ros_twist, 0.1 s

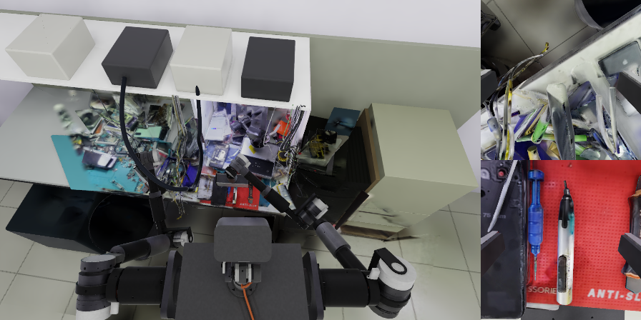R 504 42 73, 28 -2 -96, -5 -100 0, 78. L 464 423 76, -2 0 -100, 66 75 -1, 82. Camera -85 6 1244, 53 0 -84, 1 -100 0

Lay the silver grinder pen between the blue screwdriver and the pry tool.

right_twist: {linear: {x: -0.011, y: 0.018, z: 0.030}, angular: {x: 0.01, y: -0.03, z: 0.02}}
right_gripper: {position: 0.082}
left_twist: {linear: {x: 0.000, y: 0.000, z: 0.000}, angular: {x: 0.00, y: 0.00, z: 0.00}}
left_gripper: {position: 0.082}
